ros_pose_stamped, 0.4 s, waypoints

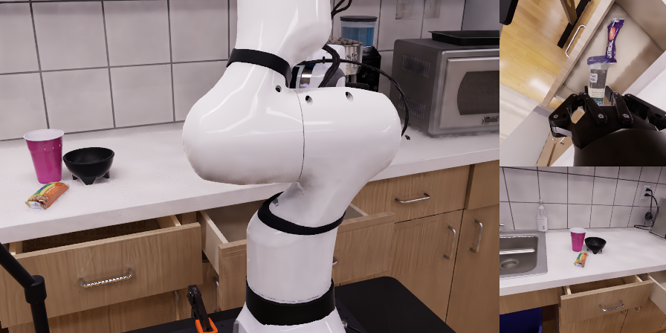R 469 -289 184, 0 0 -100, 80 61 0, 44. Camera -532 246 666, 88 -32 -35, -34 -94 0
pose: {position: {x: 0.4689, y: -0.2893, z: 0.1845}, orientation: {x: 0.444, y: 0.896, z: 0.001, w: 0.002}}
gripper: {position: 0.0444}

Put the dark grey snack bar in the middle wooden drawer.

pose: {position: {x: 0.4689, y: -0.2893, z: 0.0745}, orientation: {x: 0.443, y: 0.896, z: -0.002, w: 0.001}}
gripper: {position: 0.0047}
